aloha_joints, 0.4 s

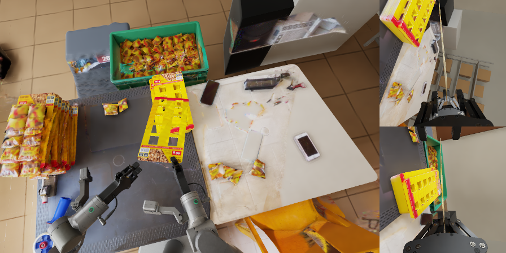R joints 35 35 -63 -111 -36 36 18, 503 24 262, 81 50 -31, 35 2 94, 2. L joints 12 17 -5 -125 -129 15 44, 454 141 277, 81 -51 -28, 34 3 94, 33. Camera 431 -52 907, 30 5 -95, 14 -99 -1
[0.207, 0.295, -0.092, -2.181, -2.259, 0.271, 0.769, 0.46, 0.619, 0.613, -1.099, -1.944, -0.630, 0.624, 0.322, 0.03]

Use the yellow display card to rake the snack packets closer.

[0.136, 0.276, -0.035, -2.114, -2.215, 0.255, 0.756, 0.46, 0.619, 0.613, -1.099, -1.944, -0.631, 0.625, 0.322, 0.00]
